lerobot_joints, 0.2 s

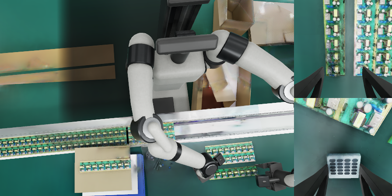R joints -92 0 -94 -73 31 33 -57, 482 93 16, 0 1 -100, 92 39 0, 43. L joints -88 48 -97 -49 37 -18 -74, 523 349 88, 0 -30 -95, -100 0 0, 55. Torso joints 394. Base. Camera 270 -138 919, -16 2 -99, 9 100 0
{"right_j1.pos": -92.1, "right_j2.pos": 0.0, "right_j3.pos": -93.6, "right_j4.pos": -72.8, "right_j5.pos": 30.6, "right_j6.pos": 33.0, "right_j7.pos": -56.6, "right_grip.pos": 48, "left_j1.pos": -88.3, "left_j2.pos": 47.7, "left_j3.pos": -96.9, "left_j4.pos": -49.1, "left_j5.pos": 37.1, "left_j6.pos": -18.0, "left_j7.pos": -73.9, "left_grip.pos": 61, "t1.pos": 394.3, "forward.pos": 0.0, "left.pos": 0.0, "turn_left.pos": 0.0}

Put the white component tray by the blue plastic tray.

{"right_j1.pos": -92.2, "right_j2.pos": 0.0, "right_j3.pos": -93.6, "right_j4.pos": -72.8, "right_j5.pos": 30.6, "right_j6.pos": 33.0, "right_j7.pos": -56.6, "right_grip.pos": 0, "left_j1.pos": -88.3, "left_j2.pos": 47.7, "left_j3.pos": -96.9, "left_j4.pos": -49.1, "left_j5.pos": 37.1, "left_j6.pos": -18.0, "left_j7.pos": -73.9, "left_grip.pos": 62, "t1.pos": 394.3, "forward.pos": 0.0, "left.pos": 0.0, "turn_left.pos": 0.0}
